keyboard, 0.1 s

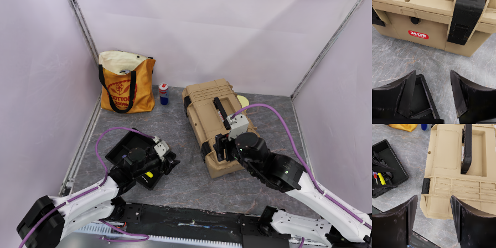R 148 642 346, -35 46 82, 92 -1 40, 59. L -31 803 368, 80 23 55, 57 -1 -82, 60. Camera 953, 2 84 55, 100 -3 0

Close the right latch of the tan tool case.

esc
